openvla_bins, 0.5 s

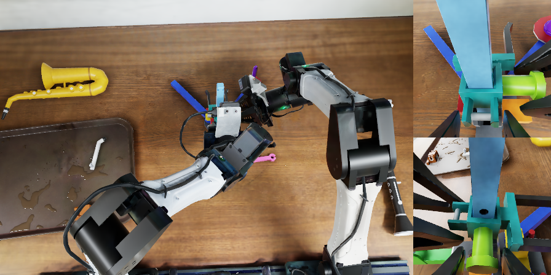R 72 -60 877, -92 27 30, -8 -85 52, 29. L 35 -29 861, -12 -52 84, 99 -6 11, 33. Camera 890, 0 -36 -93

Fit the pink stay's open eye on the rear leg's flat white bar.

128 128 128 128 128 128 78 129 129 128 128 129 128 91
